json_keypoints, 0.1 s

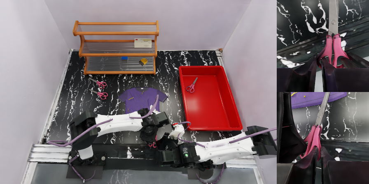R 77 -62 80, 71 30 -63, -1 -90 -44, 6. L 85 -12 65, 6 -15 -99, -31 -94 13, 9. Camera -142 32 947, 51 2 -86, 2 -100 -1
{"right": {"points": [-8.5, -98.8, 156.4, 77.1, -50.4, 86.2, 76.8, -74.2, 74.5]}, "left": {"points": [77.6, 6.3, 183.7, 80.1, -25.8, 67.2, 89.1, 1.5, 63.4]}}

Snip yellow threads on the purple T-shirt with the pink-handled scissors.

{"right": {"points": [-8.5, -102.7, 151.7, 76.0, -59.2, 77.8, 75.9, -77.5, 69.7]}, "left": {"points": [77.4, 5.4, 184.9, 79.6, -22.6, 67.8, 85.8, -3.8, 65.1]}}
